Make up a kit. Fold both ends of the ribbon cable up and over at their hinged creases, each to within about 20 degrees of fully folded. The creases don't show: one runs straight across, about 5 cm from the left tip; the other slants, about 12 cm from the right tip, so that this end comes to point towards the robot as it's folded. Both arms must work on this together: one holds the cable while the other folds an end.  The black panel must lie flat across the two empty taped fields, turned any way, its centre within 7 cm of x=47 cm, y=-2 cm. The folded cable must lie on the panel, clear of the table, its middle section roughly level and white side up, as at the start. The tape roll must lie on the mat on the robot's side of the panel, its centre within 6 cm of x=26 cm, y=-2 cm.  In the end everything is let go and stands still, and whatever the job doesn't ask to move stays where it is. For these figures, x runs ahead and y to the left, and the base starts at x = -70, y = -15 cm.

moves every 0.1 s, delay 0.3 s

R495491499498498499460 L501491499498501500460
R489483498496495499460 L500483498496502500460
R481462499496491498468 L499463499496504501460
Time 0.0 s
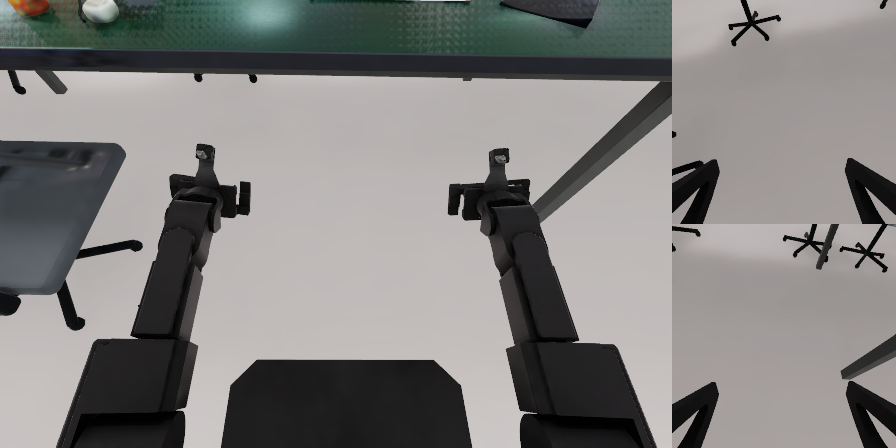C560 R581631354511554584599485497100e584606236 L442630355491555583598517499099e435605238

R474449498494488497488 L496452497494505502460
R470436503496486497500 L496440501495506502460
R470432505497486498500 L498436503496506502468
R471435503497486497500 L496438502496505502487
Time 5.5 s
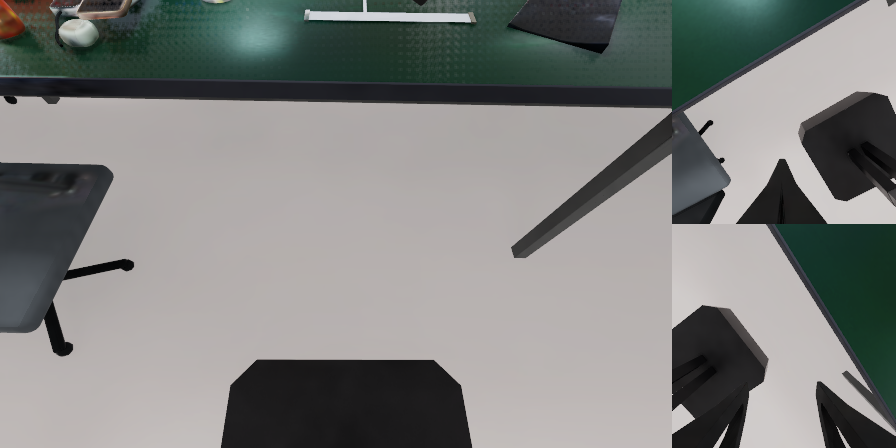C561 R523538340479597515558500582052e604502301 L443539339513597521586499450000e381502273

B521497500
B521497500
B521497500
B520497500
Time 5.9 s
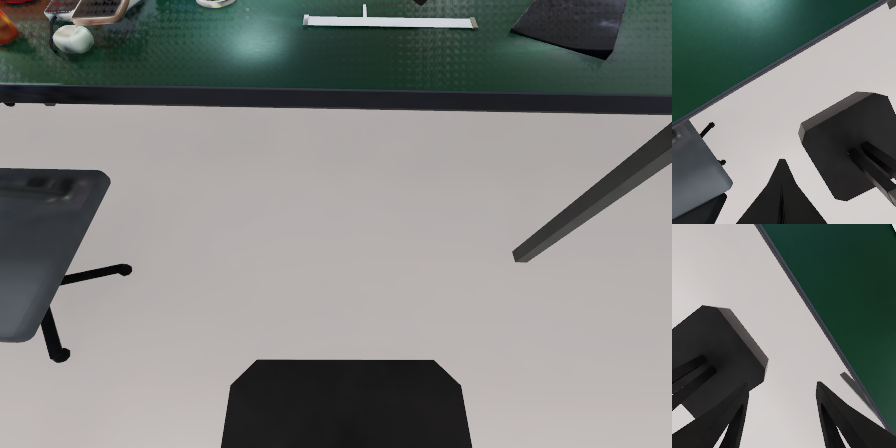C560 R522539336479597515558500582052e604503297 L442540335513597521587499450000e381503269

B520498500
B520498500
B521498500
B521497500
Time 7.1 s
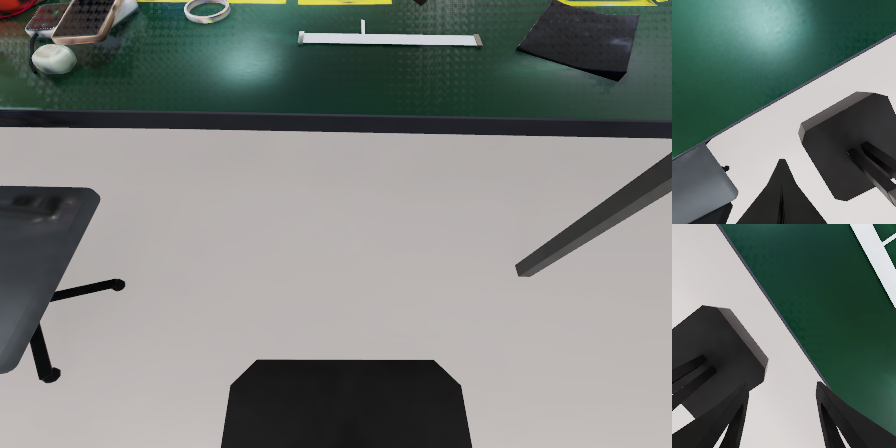C560 R520535342479597515558500582052e602499303 L440536341513597521586499450000e379499275

B521497500
B521497500
B521497500
B520498500
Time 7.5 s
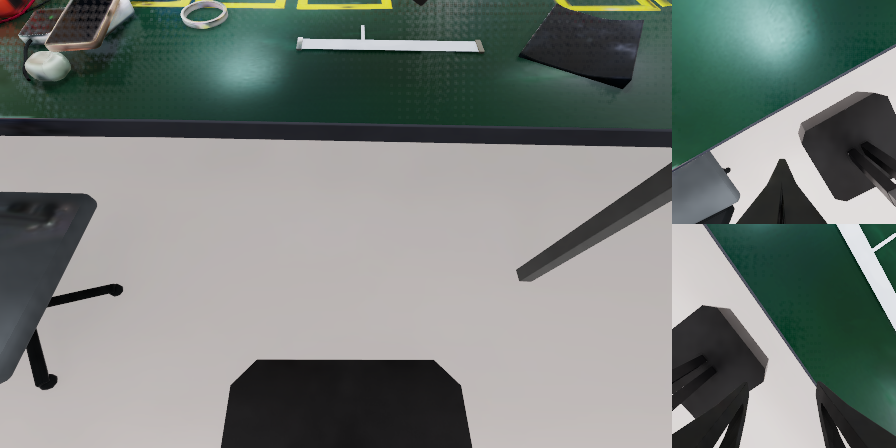C560 R525538340479597515558500582052e606502300 L445539339513597521586499450000e383502273

B520498500
B520498500
B521497500
B521497500
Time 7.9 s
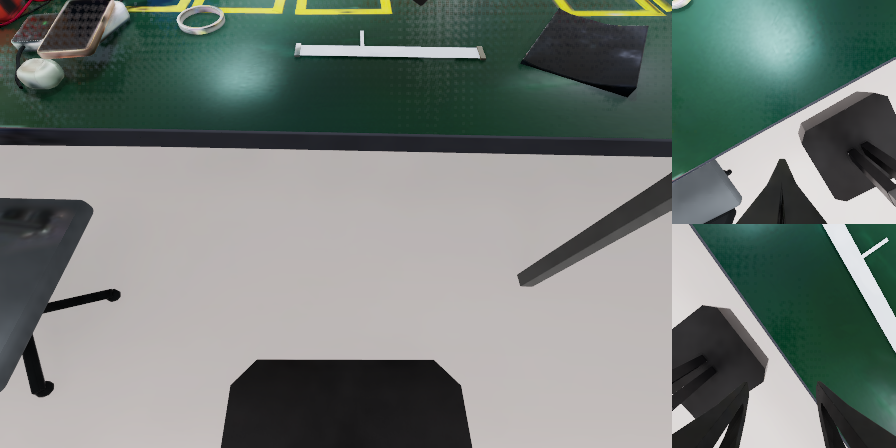C560 R525536339479597515557500582052e607500300 L445537338513597521587499450000e384500272

B521497500
B521497500
B521497500
B521498500
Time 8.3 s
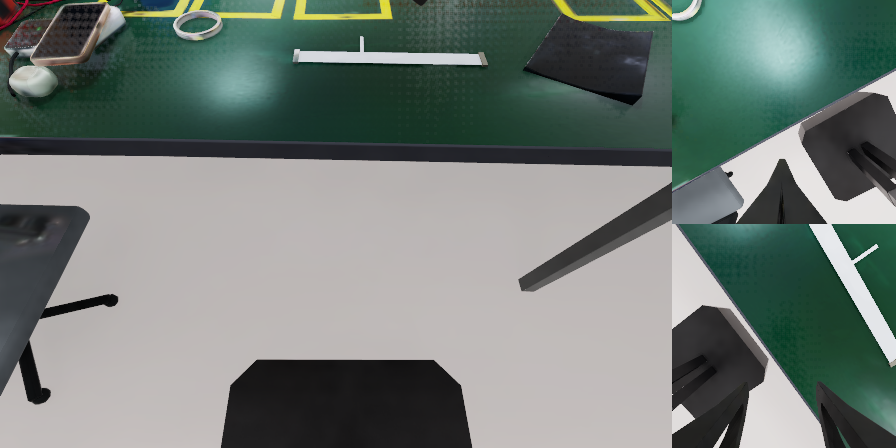C560 R525539341479597515558500581052e607503301 L445540341513597521586499449000e383503276

B521498500
B520498500
B520497500
B520497500
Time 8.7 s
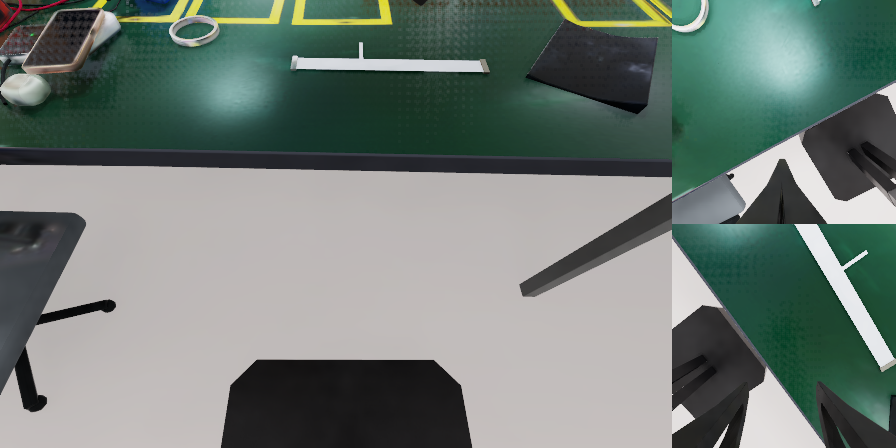C560 R525534341479597515558500581052e606498301 L445535340513597521586499449000e383498275

B520497500
B521497500
B521498500
B521498500
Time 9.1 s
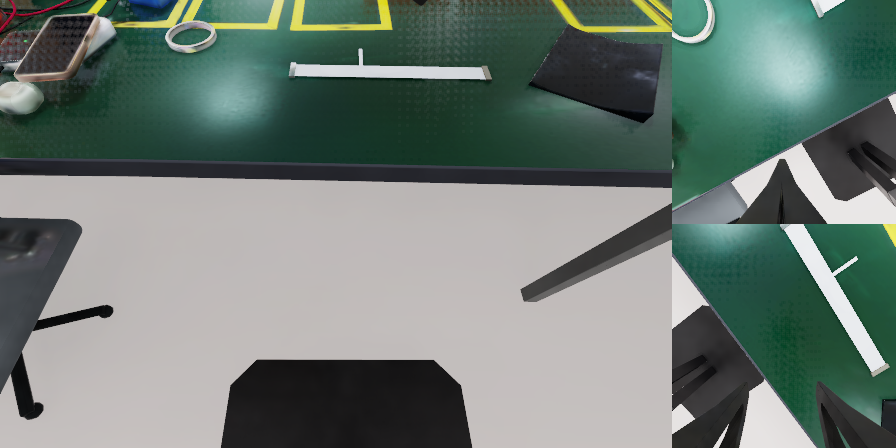C560 R523533338479597515559500581052e604498298 L443535338513597521586499449000e381498273

B521498500
B521497500
B520497500
B520497500
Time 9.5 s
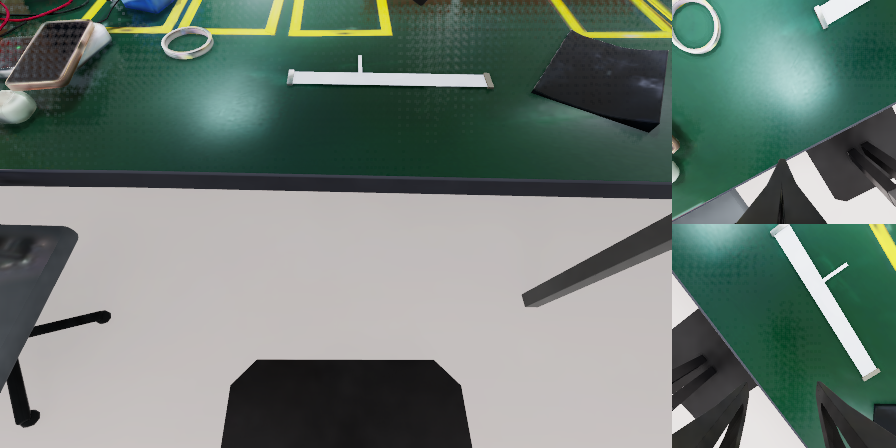C561 R524536336479597515558500581052e606500297 L444537336513597521586499449000e382500270

B520497500
B521498500
B521498500
B521498500
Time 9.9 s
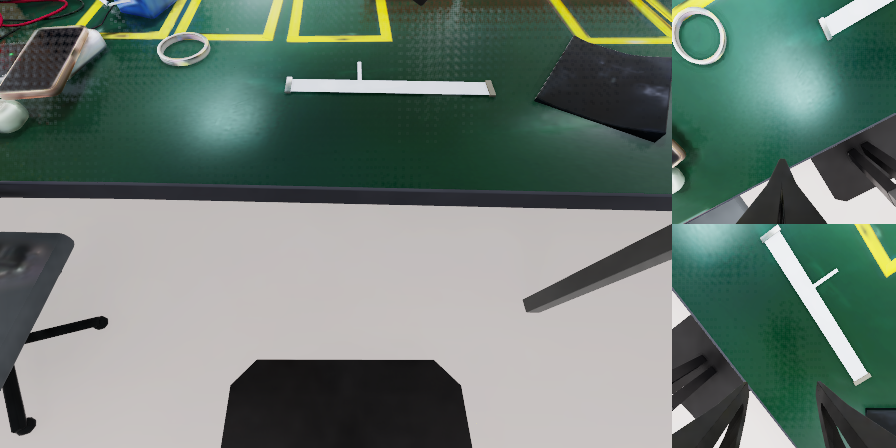C560 R523537340479597515558500581052e605501300 L444538339513597521586499449000e382501274

B521497500
B521497500
B520497500
B520497500
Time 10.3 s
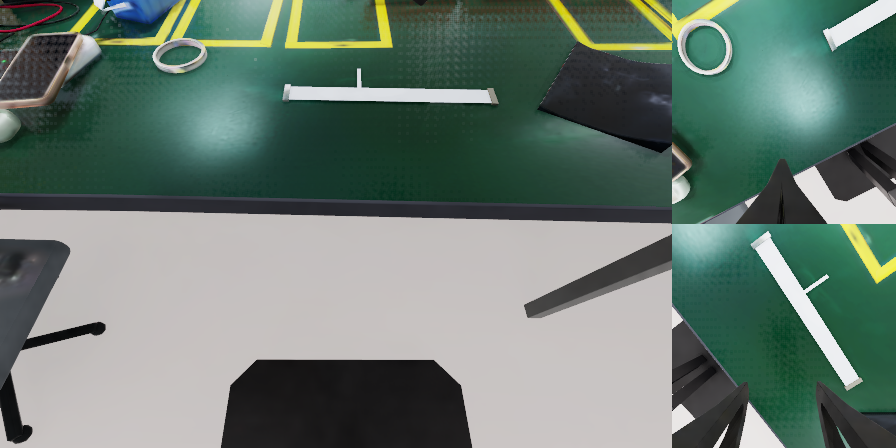C560 R523539341479597515558500581052e605503301 L443540341513597521586499449000e381503275

B520498500
B521498500
B521498500
B521497500
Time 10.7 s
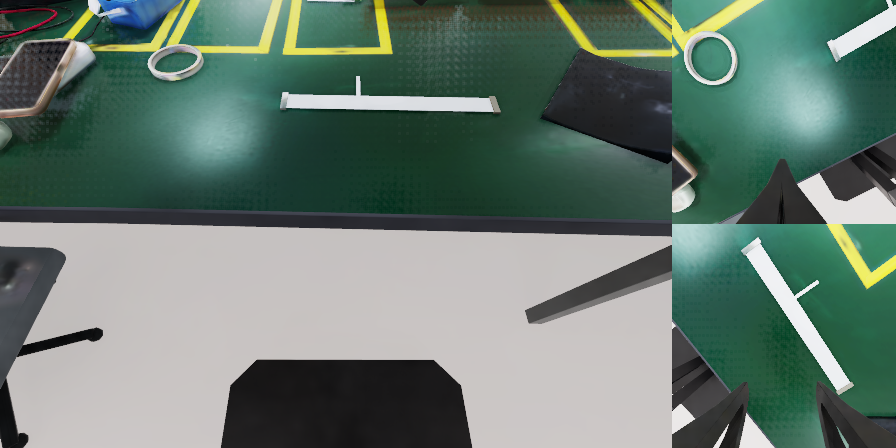C560 R523536340479597515558500582052e605500301 L443537339513597521587499450000e382500273

B521497500
B521497500
B520497500
B520497500
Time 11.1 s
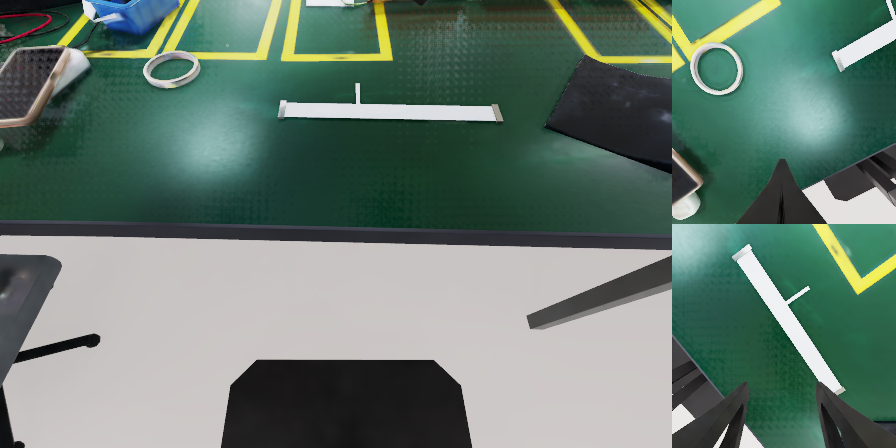C560 R522535338479597515558500581052e604500298 L443537338513597521586499450000e381500272

B520497500
B520498500
B521498500
B521498500
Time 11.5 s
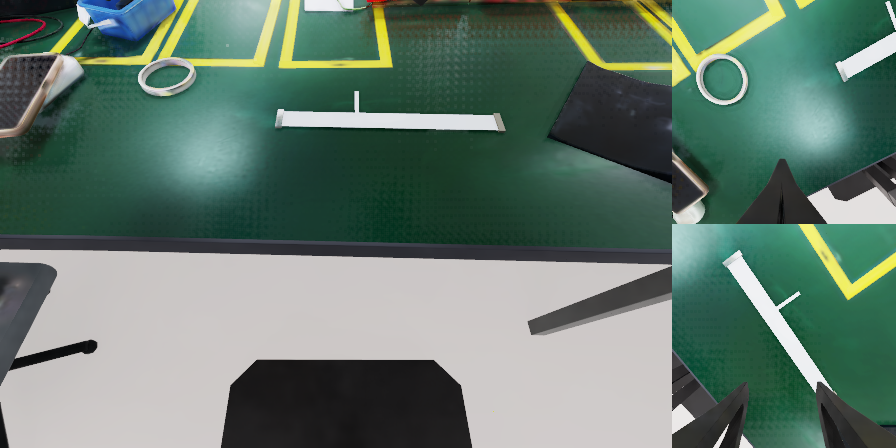C560 R522538340479597515558500582052e604502301 L443539339513597521586499450000e381502273

B521498500
B521497500
B521497500
B521497500
